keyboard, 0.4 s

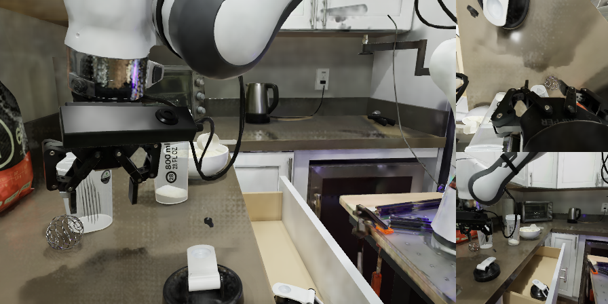R -176 187 428, -20 96 22, -85 -5 -52, 76. Camera 270, 0 25 97, 100 0 0

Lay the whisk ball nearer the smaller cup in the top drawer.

> a25 f8 i1 e3 j1
